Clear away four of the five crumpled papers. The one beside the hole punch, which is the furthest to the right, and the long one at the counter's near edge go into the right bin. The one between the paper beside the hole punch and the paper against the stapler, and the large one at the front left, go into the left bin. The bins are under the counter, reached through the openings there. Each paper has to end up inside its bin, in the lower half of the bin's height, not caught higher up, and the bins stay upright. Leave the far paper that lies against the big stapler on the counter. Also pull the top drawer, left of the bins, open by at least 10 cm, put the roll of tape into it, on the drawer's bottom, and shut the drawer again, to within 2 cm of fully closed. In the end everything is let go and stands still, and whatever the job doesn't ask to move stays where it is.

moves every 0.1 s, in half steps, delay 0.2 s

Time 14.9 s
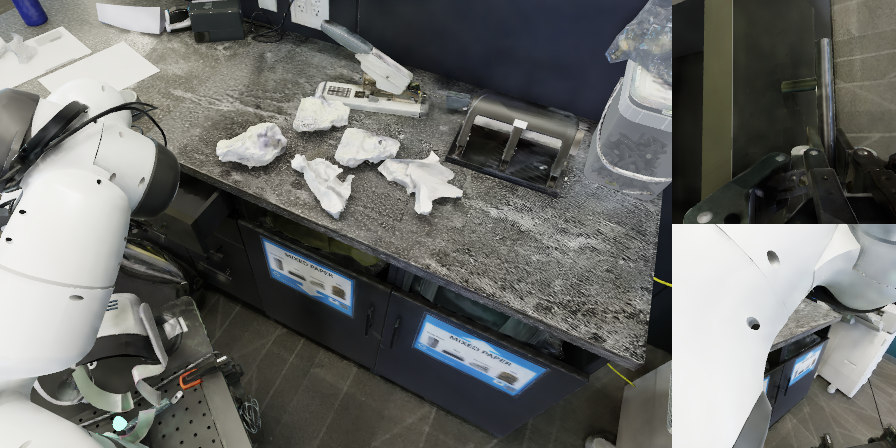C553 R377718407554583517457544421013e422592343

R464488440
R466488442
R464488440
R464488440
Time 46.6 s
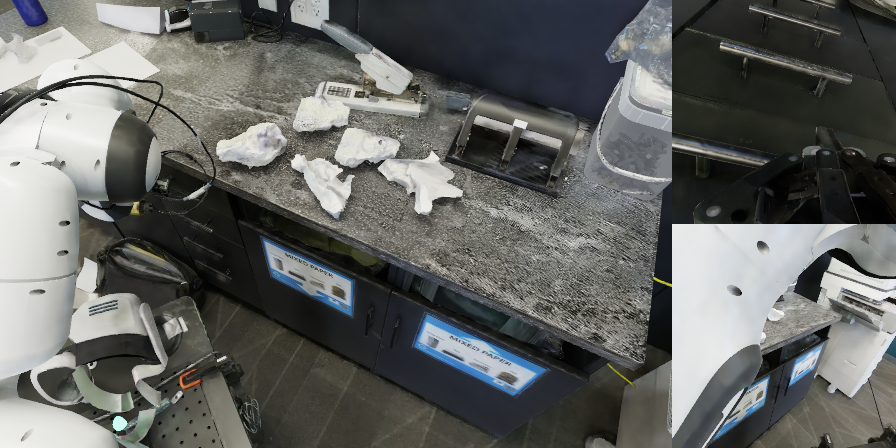C553 R382720438519592536403510524000e417585341

R503494505
R490494481
R477494453
R463494426
R469494423
R504458419502516501500
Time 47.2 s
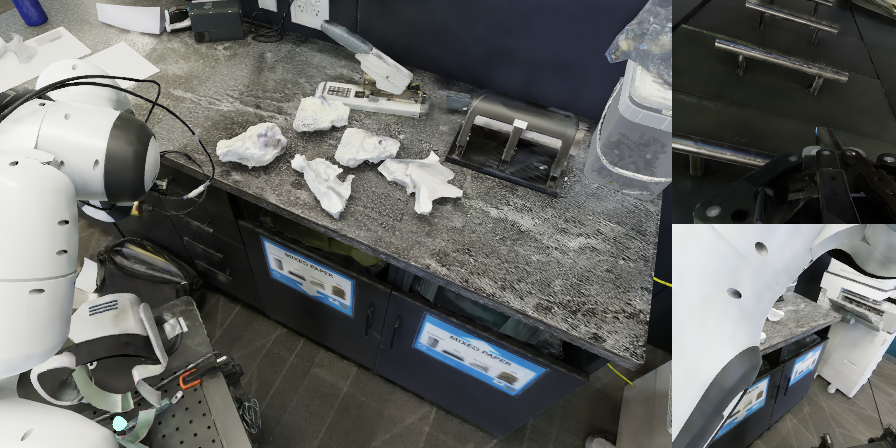C553 R380720438518591537403510523000e417585341

R544420424507530504500
R572388425513540506514
R588370420515544507506
R568402418509532505522
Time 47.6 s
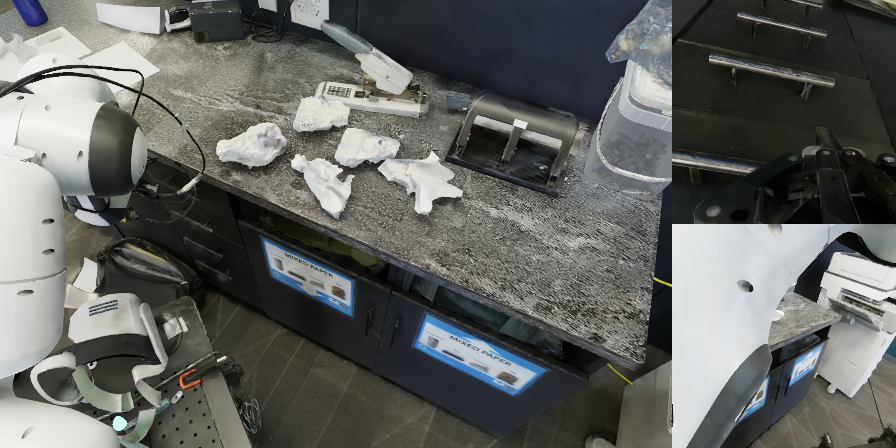C553 R379714434520589540406506533003e415579337

R569408414508534507514
R570412413509538508516
R581410419511542509526
R589404424513546509519
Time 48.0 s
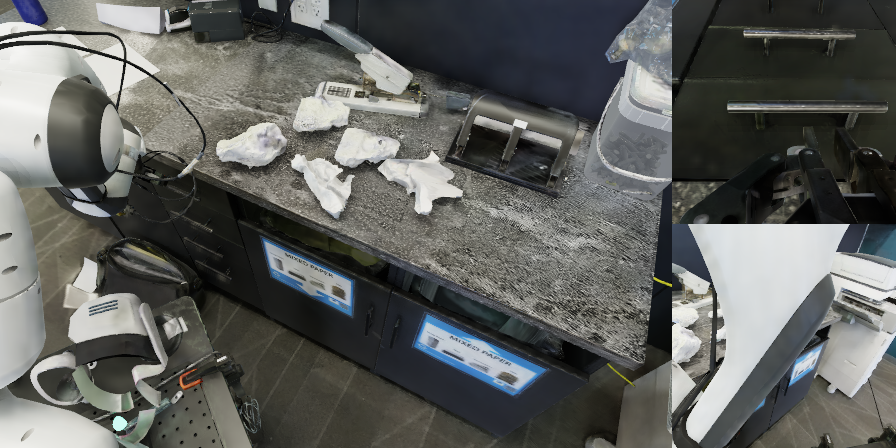C553 R389698431523586544413499549026e417566328

R597406430513548509536
R599410435514548512527
R598418439514548512538
R598424445514548512529
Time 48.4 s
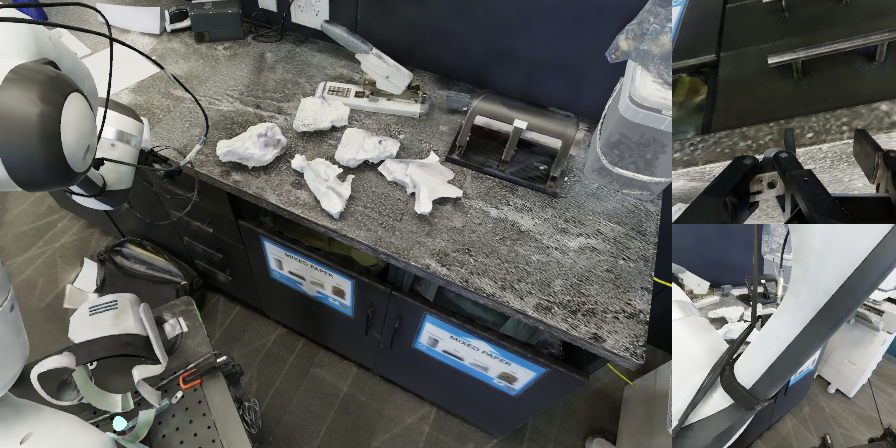C553 R402683430530582548425489565055e418557318

R597430446514548512524
R595432448514548515515
R595434448514548515506
R593434448514548515500
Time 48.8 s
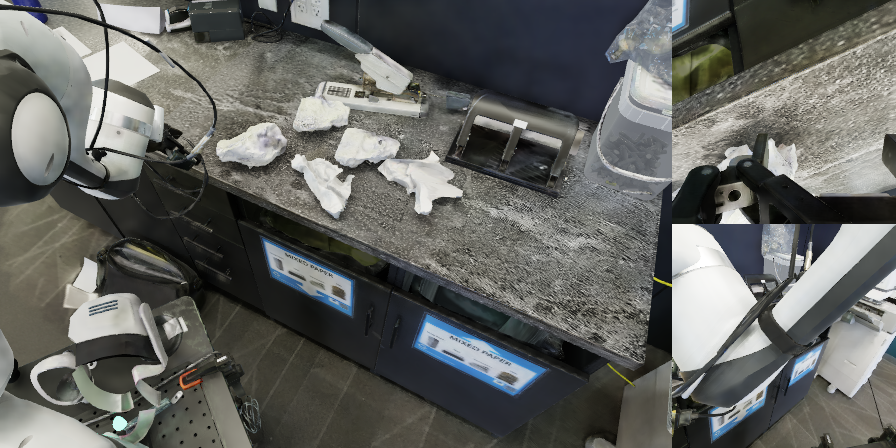C553 R415671431536579550439478577085e418551310

R563460446509536511500
R533486444502524507500
R507510443495514506500
R499522443493510505500
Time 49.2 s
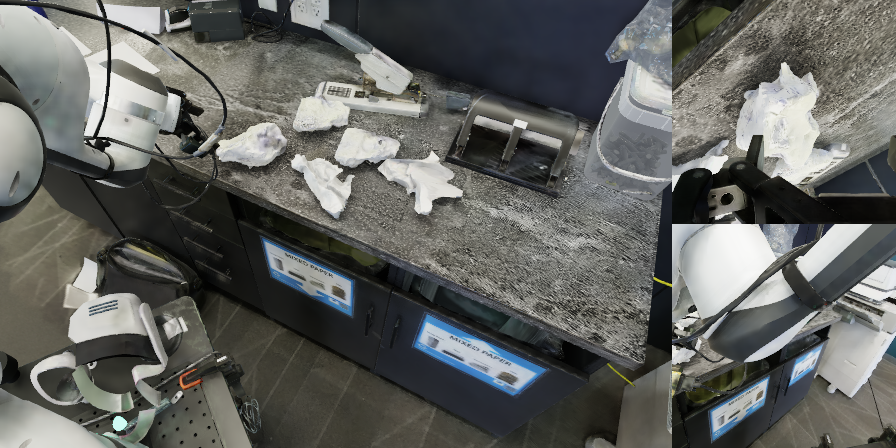C553 R429658432542575551457467584088e419547304

R499524446492508503500
R498522448492506503500
R498518453493506502500
R500512463494504500500
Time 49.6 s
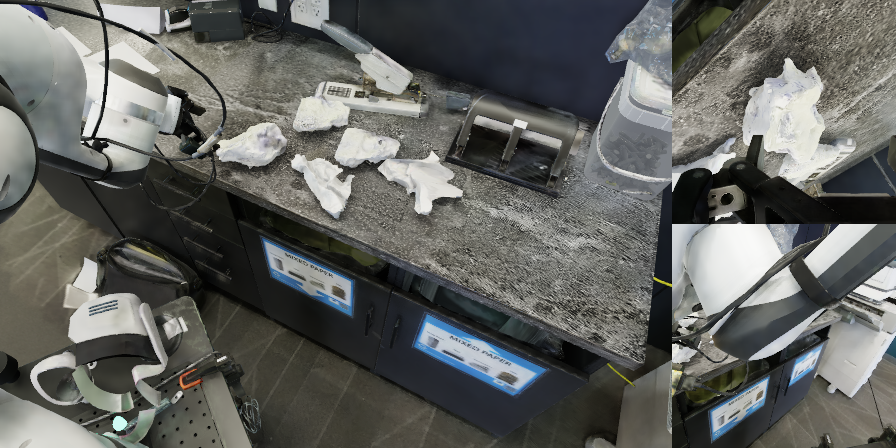C553 R429659429541576550460467585088e418547302

R501508477
R502504489
hold
hold
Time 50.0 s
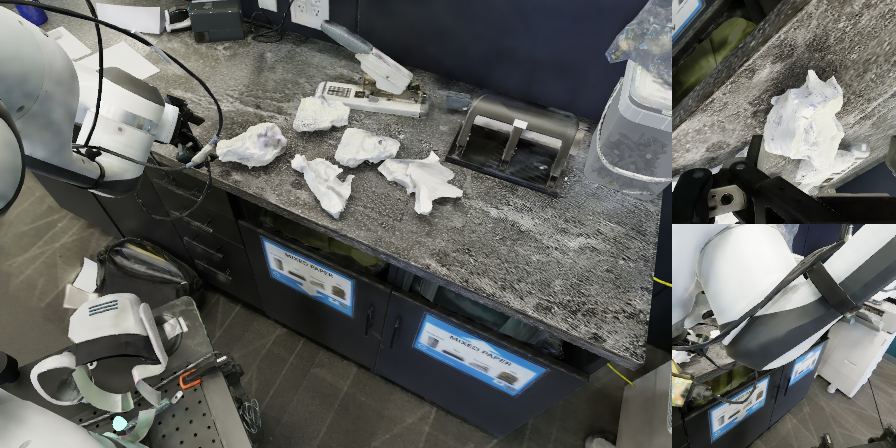C553 R429661424542578547461468586088e418546300

R500500506
R500500506
R500500506
R499500507
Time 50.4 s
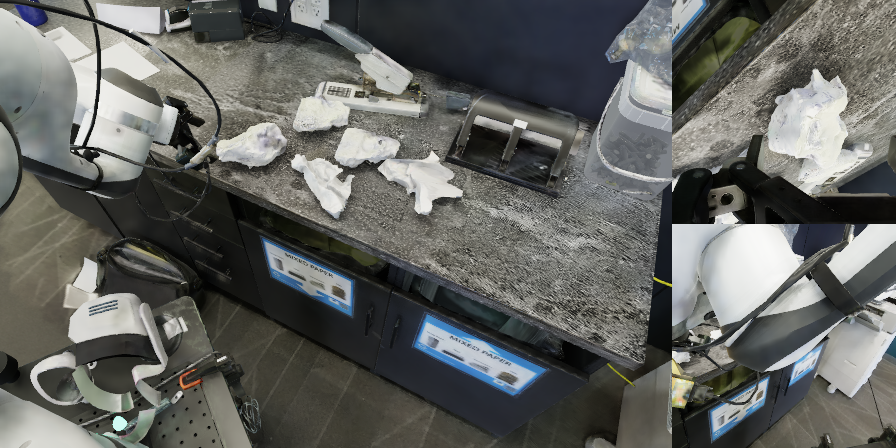C553 R429661424542578547461469587088e418545300

R499500507
R499500507
R499500507
R500500506
R500502506
R499502504
R499504504
R500504503
R500504503
R511528518
R524550531
R527554533
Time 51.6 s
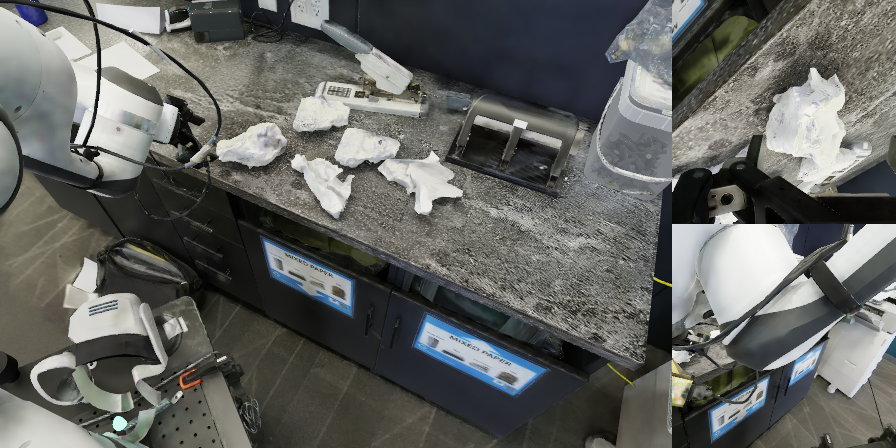C553 R429661424542578547462468587088e418546301

R533560539
R533562544
R530556542
R526550541
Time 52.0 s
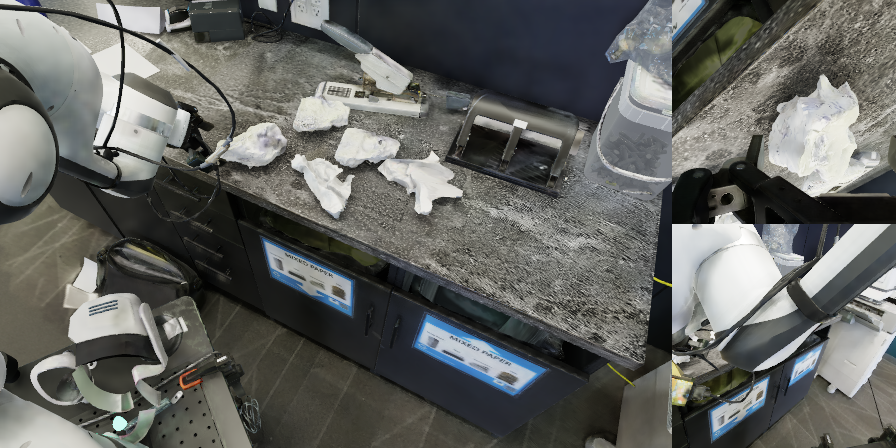C553 R433669428543578545461471587088e421550307

R518538534
R512526526506500502500
R506512518506498502460
R502504513506498502460
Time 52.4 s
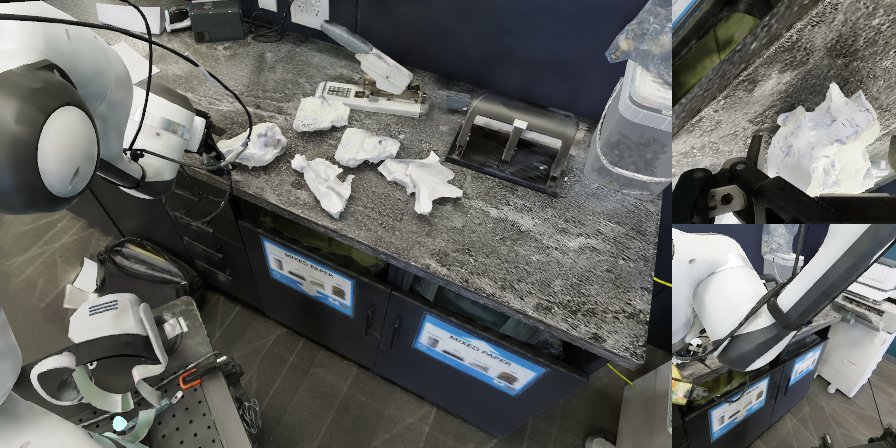C553 R436675432543578544462471588088e423554313

R501500508506498502460
R500498506506498502460
R500500503506498502460
R500500503504498501460
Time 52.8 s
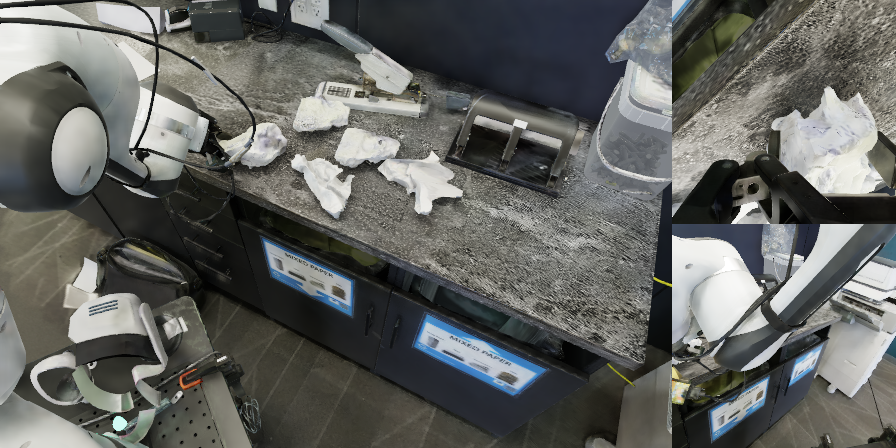C553 R437676433543578545462471588057e424555315

R500502503504498501460
R499502502504498501460
R497502500502500501460
hold
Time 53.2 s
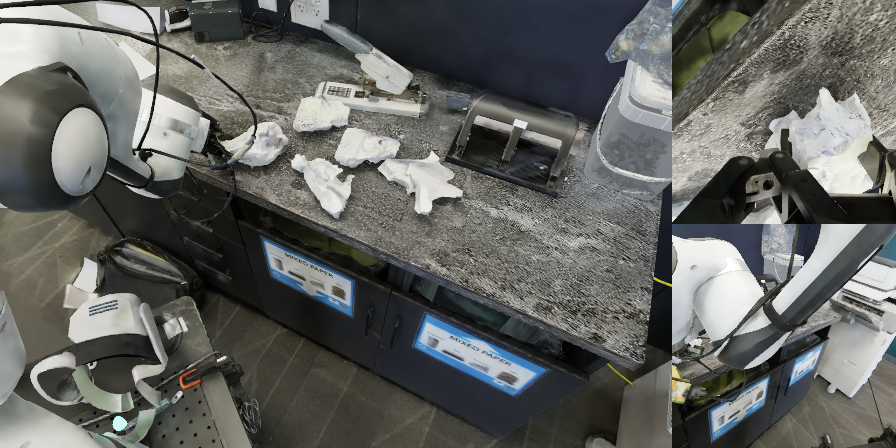C553 R437676434543578546462469587050e424555315

R497500497
R497500497
R497500497
R497484497
R497466497
R495438488
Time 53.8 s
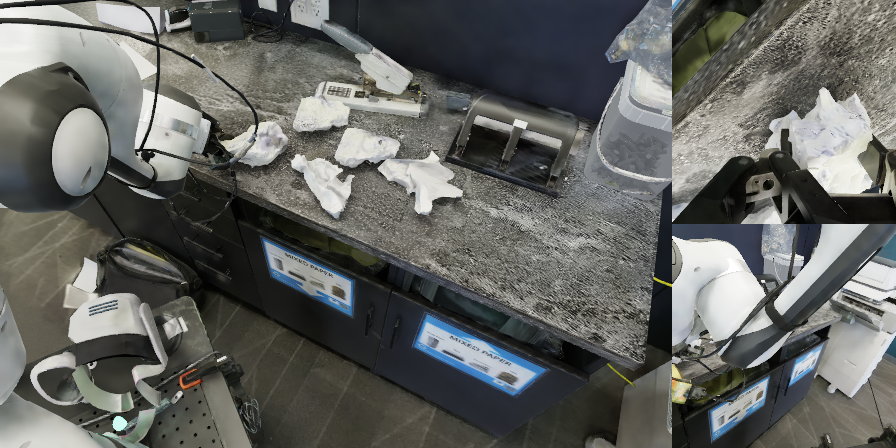C553 R437676434542578547461468587050e424555315

R491410479
R494420476
R496442470
R501470469495498496490
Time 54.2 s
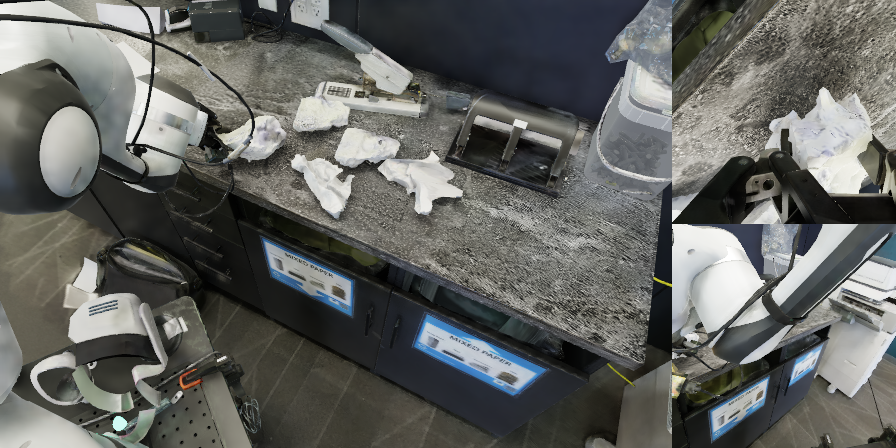C553 R436670435541578547463467587050e423553313

R502488470494498495490
R504494474494498498490
R504492480495498496490
R506490487
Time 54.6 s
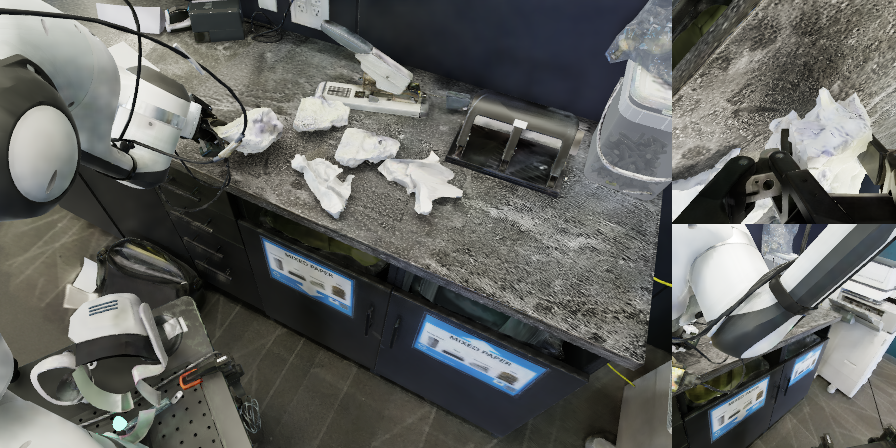C553 R435666434541577548462467586050e422551309

R507490492
R504494495
hold
hold
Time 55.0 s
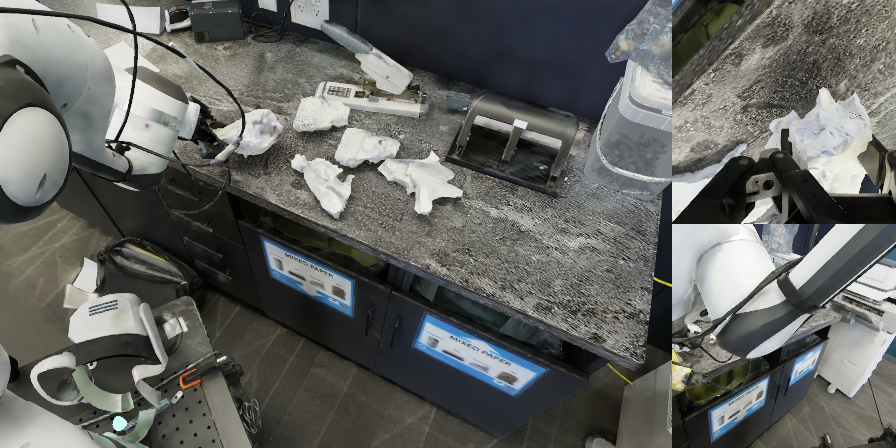C553 R436665431542578547461469587050e422550307

R499502504
R500502506
R500502506
R498502475497504500490
R496504444494508498490
R494502415491512498490
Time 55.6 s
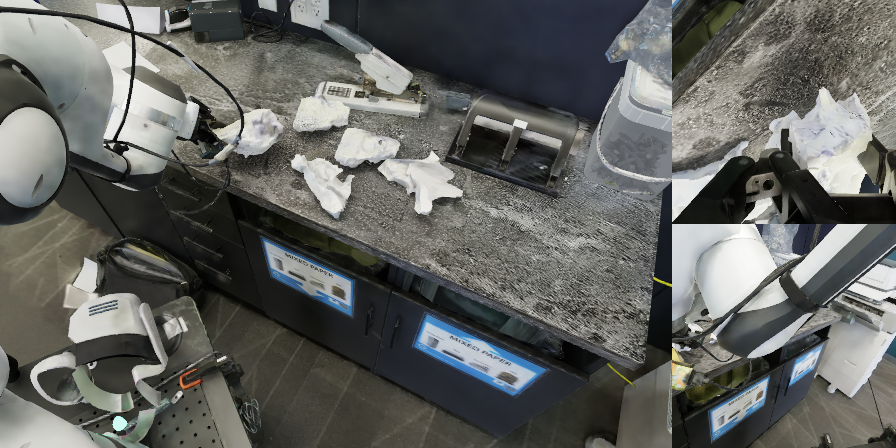C553 R436665431543578547462469587050e421549306

R495496427494510498490
R494492418495510496490
R495492411494512495490
R494496400494514495490
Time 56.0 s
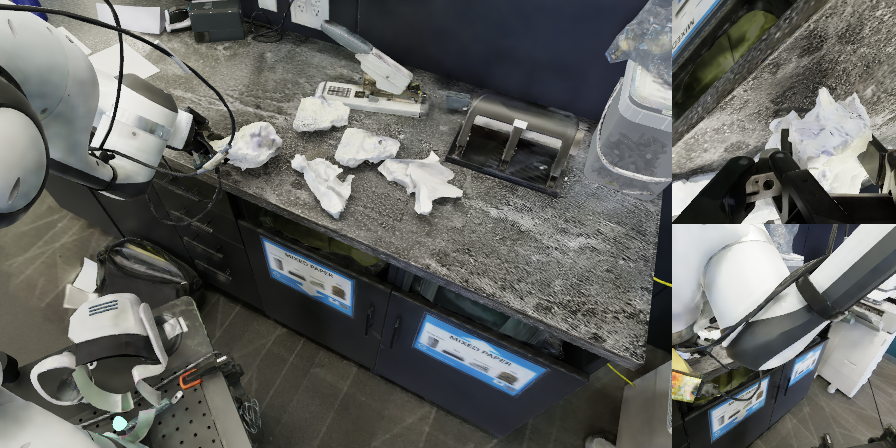C553 R435666421545579541465474590050e419547302

R494496394494516495490
R496496391494516495490
R496494391494518495490
R497492418498514496490
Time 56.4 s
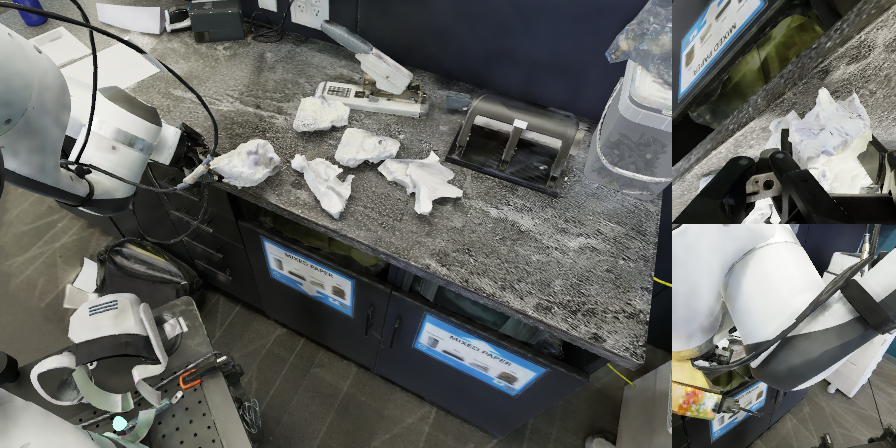C553 R435667407550580533470480593050e416543295

R500498423497514495490
R507508421494516495490
R509516416491518495490
R512538425491516498490
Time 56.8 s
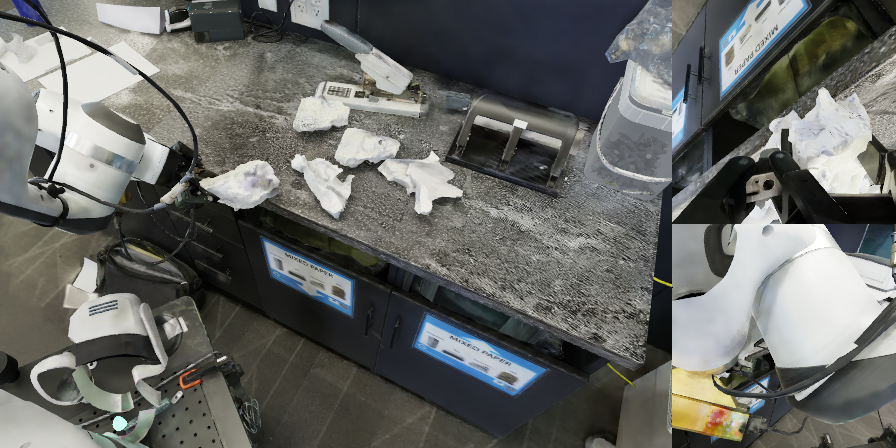C553 R436669394554580526475486596050e413541288

R513554440490514499490
R514562454492512501490
R518576473490510502490
R520590489492506503490
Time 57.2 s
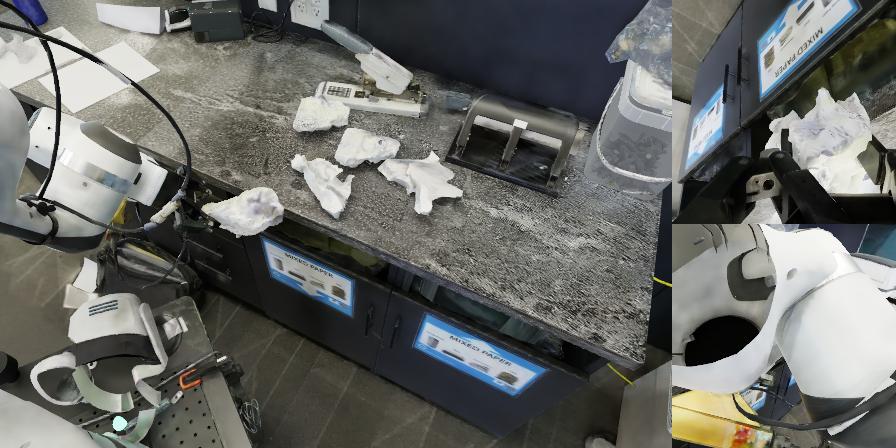C553 R438675382557581516481494598050e413541288

R523596501492504503490
R524604515493500505490
R525606529495496503490
R523602538496496505490
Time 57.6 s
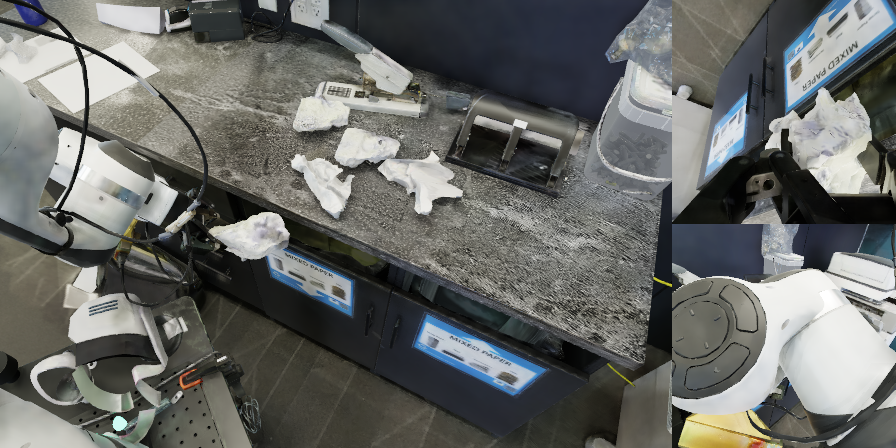C553 R441685376557582509483501599050e416543293

R526604549496492502490
R530606557497486500490
R530596557500486497490
R536588568502480491490
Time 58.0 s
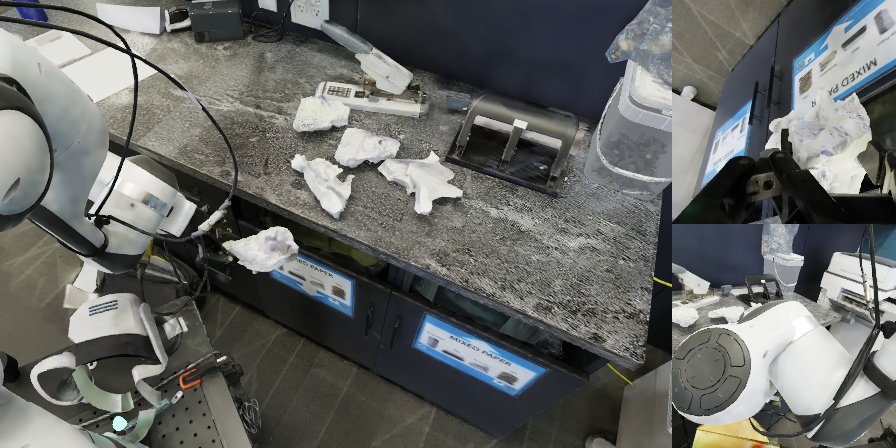C553 R445697377557582506480507598050e421548305

R543580579503474484490
R537562574506476484490
R537552580507474477490
R536544587509470471490
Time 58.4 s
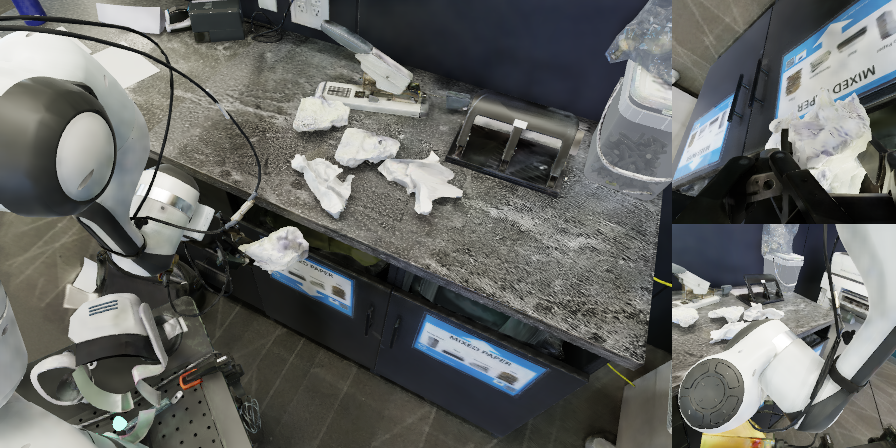C553 R451707383560580510470511595050e426556315

R537540595513468464490
R536542599513466461490
R536548602514466459490
R535552607515466458490
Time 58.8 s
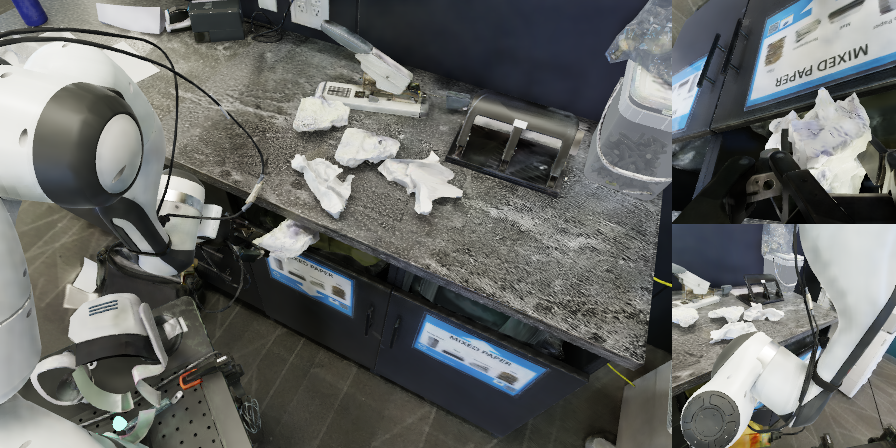C553 R457711392569570520458515590050e427563323

R538554609517470462490
R537554611516472466490
R526546589514480478490
R526540583513482482490
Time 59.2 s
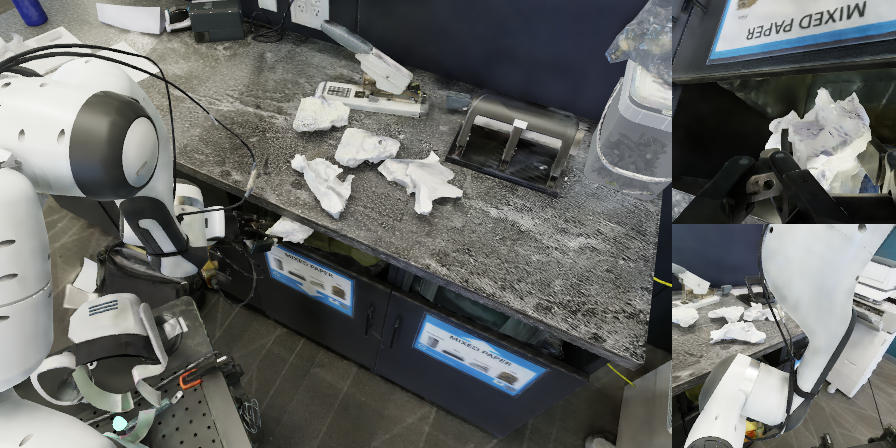C553 R464715405578551536448522583050e425573333

R523534578512482486490e508566536
R523528575513482488490e511560530
R517528560511486491490
R515528553510490495490
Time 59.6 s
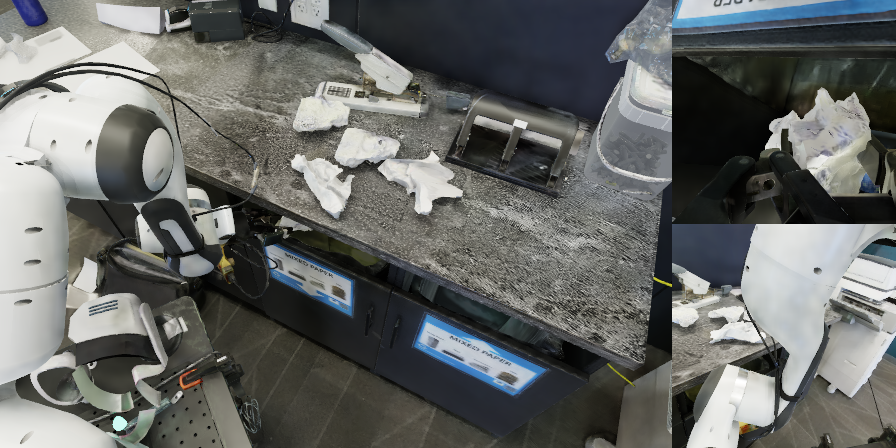C553 R468718414580542543444524579050e425581338

R512528547508490497490
R510526546508490497490
R510524540508490497490
R510524538505490497490e518538513
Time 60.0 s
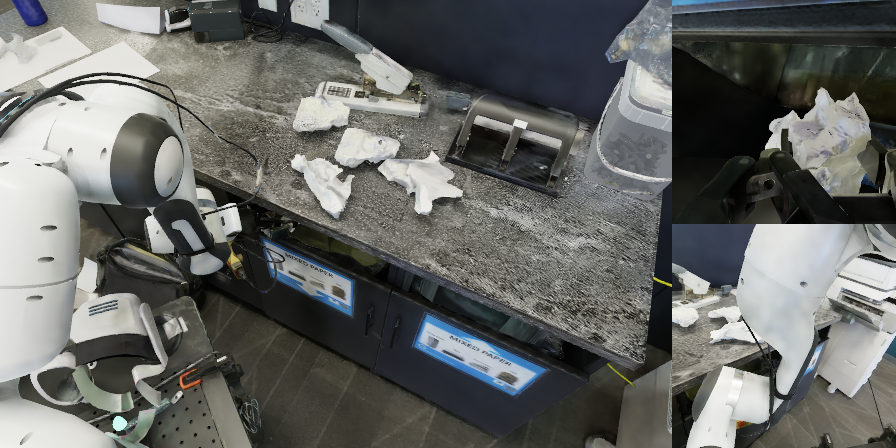C553 R470718418580539545444524579050e426584339

R510524538505490497490e521536513
R510526535505490497490
R508526533504490498490
R502524528504492498538
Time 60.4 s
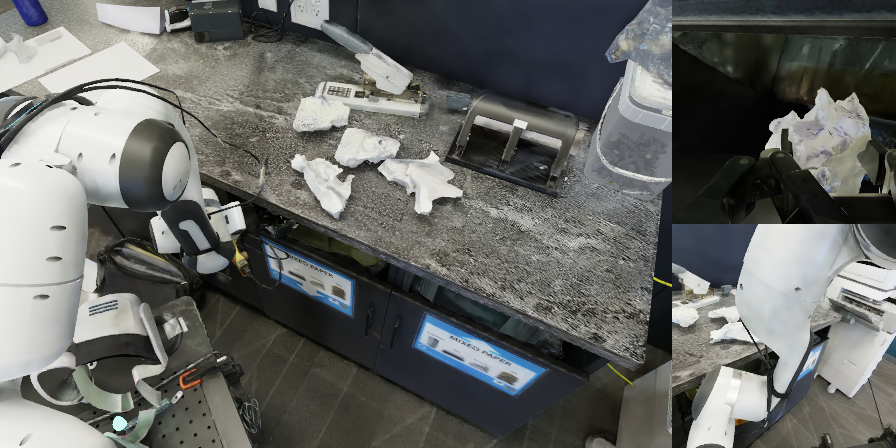C553 R471719421580537547443524578050e427586340

R498522524503492500538
R495520522503492500538
R493520520503492500530
R494520519503492500521
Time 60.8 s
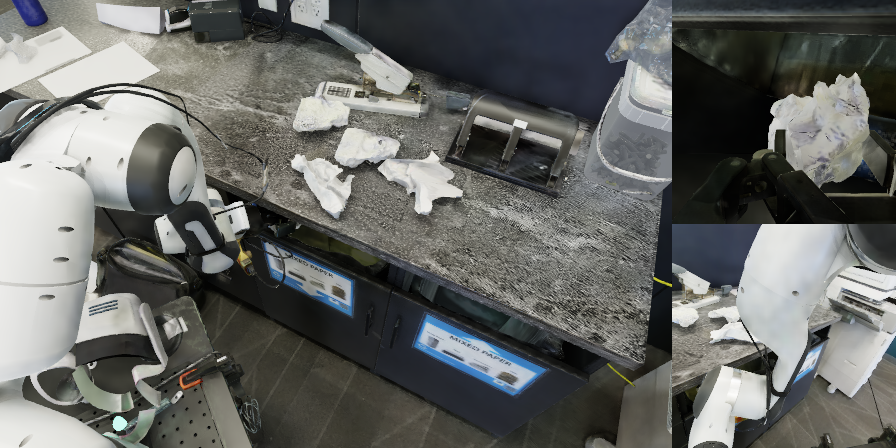C553 R473719423580536548442524578062e429588341

R494520519503492500512
R495520515502494501500
R498516509
R499508504
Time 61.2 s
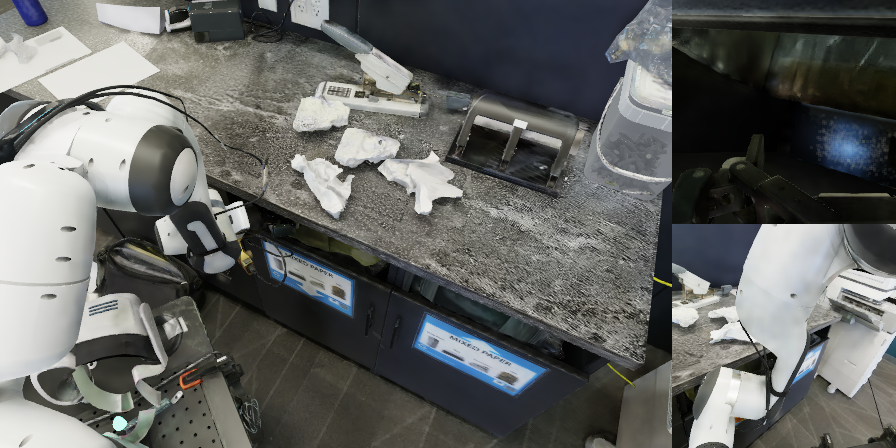C553 R472720424579535550441524577088e429589341

hold
hold
hold
hold
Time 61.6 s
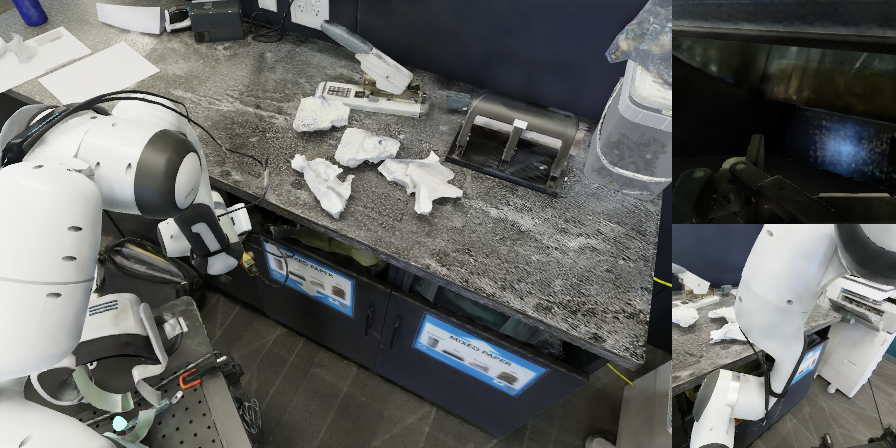C553 R472722425578535551440524576088e429591342

hold
hold
hold
hold
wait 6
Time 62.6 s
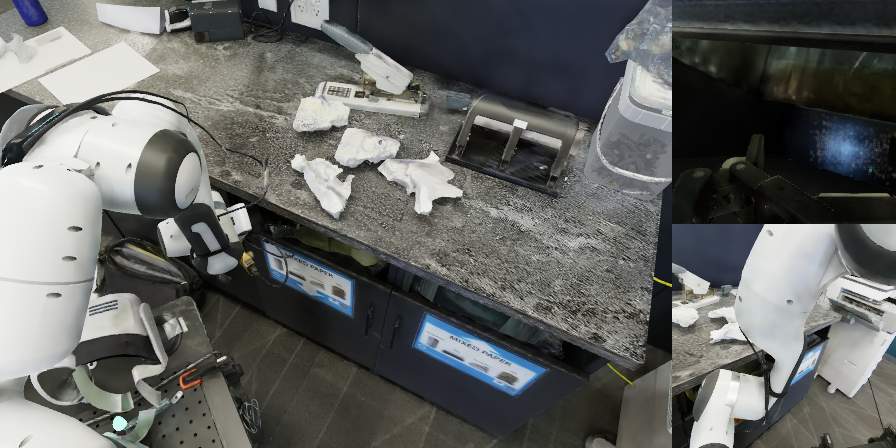C553 R472722425578535551440523576088e429591342

hold
hold
hold
hold
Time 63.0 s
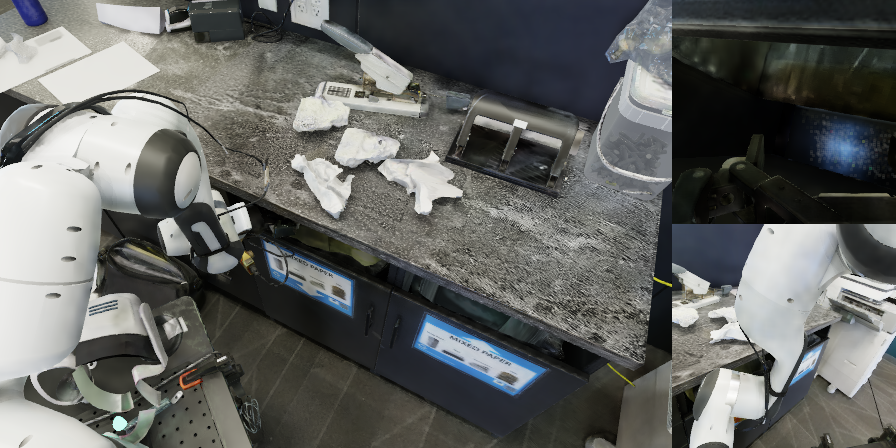C553 R472722425578536551440523576088e429590342

hold
hold
hold
hold
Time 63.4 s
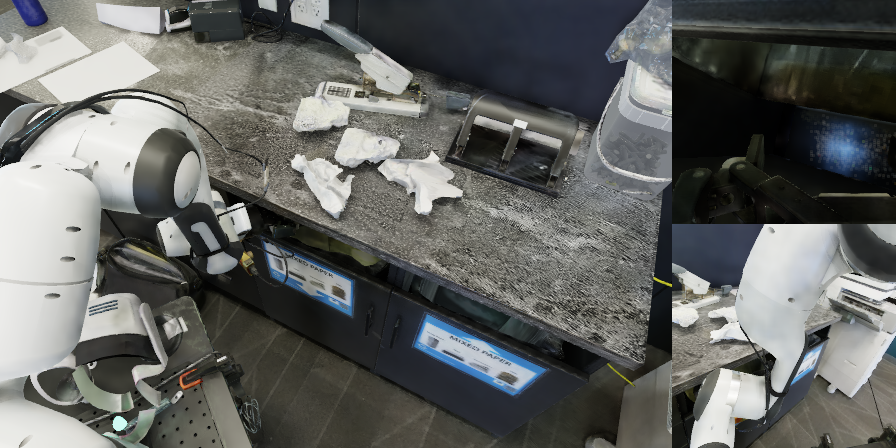C553 R472722425578536551439523576088e429590341

R490500478493500502500
R478498455485498505500
R468492430475496510500
R463482415468496512500
R461466408463496513500
R462454406459496514500
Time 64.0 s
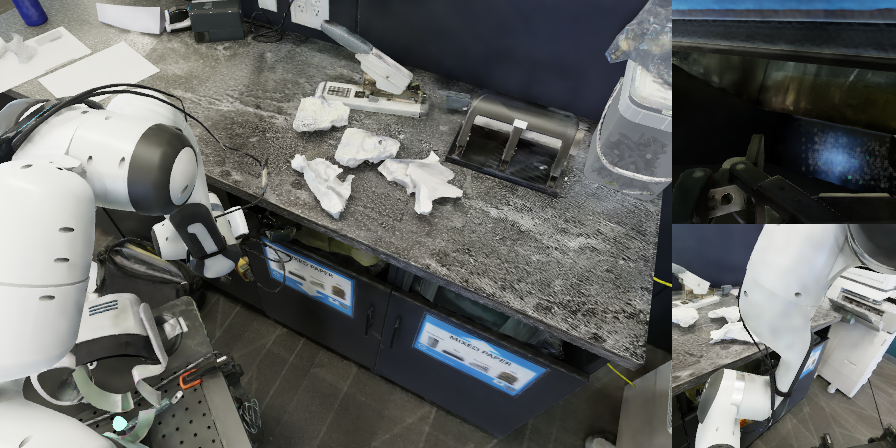C553 R469723420576542551437525573088e429586340

R471456427467498511500
R474442430464496514500
R476432427460494516500
R482410429455492522500
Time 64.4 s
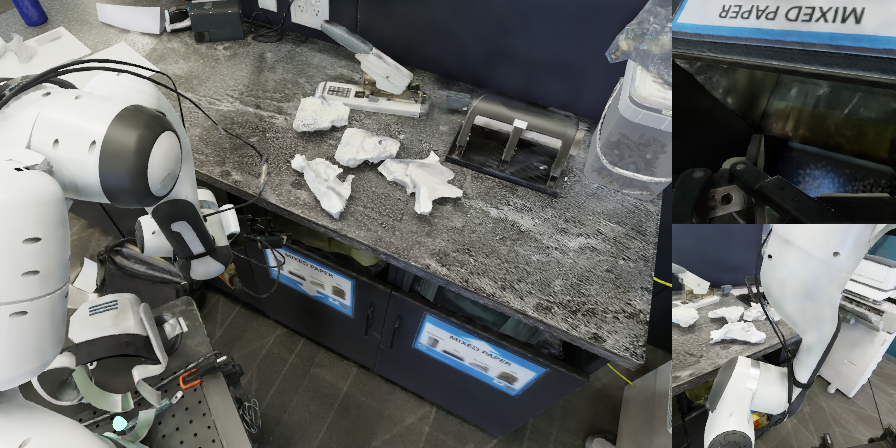C553 R463719408570556544433532567088e429574333

R490386436453490523500
R503362450455488527500
R511352462458486527500
R514384475472488521500
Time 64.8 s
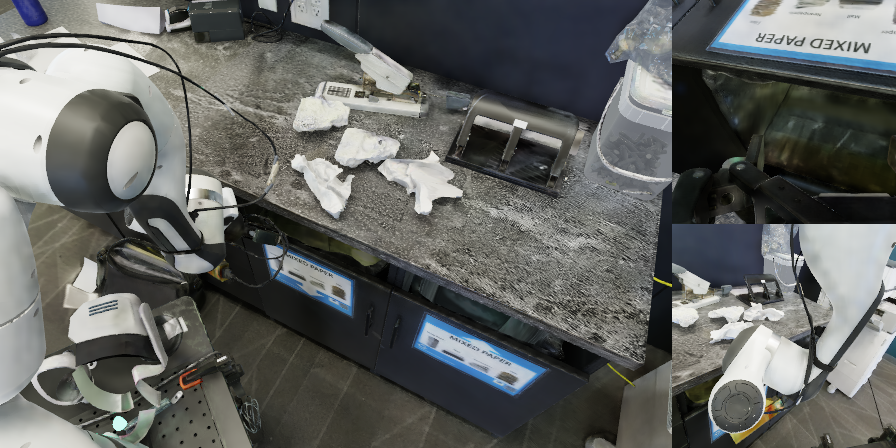C553 R461709398561572532427537557088e430562321

R521394481477484520500
R515428486483486517500
R520426489480486520500
R519436493484488515500
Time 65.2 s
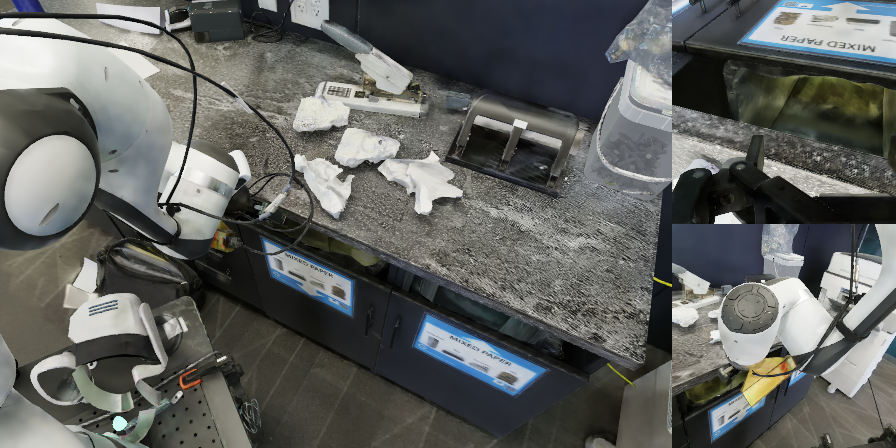C553 R463690395550583524419535547088e429550305

R526428494487484521500
R525436495491484519500
R534432495492482522500
R532438493493484520500
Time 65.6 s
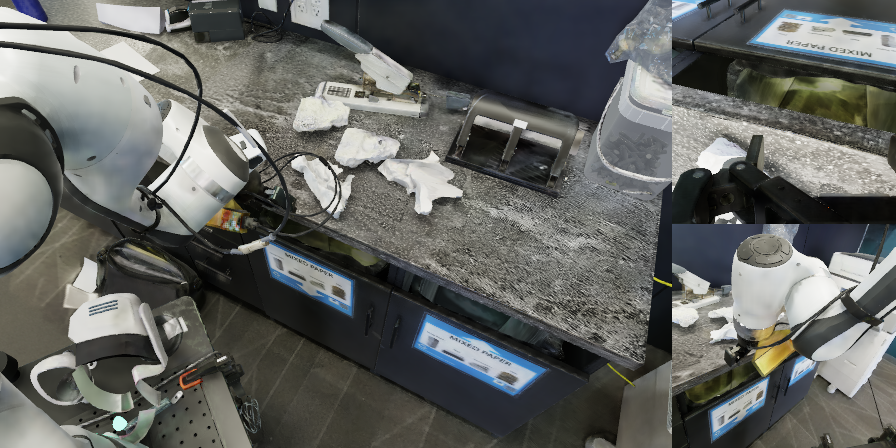C553 R468679394538590520413529539088e427546296

R535440493499480523500
R529454494501480520500
R533456492506478521500
R528466492506480518500
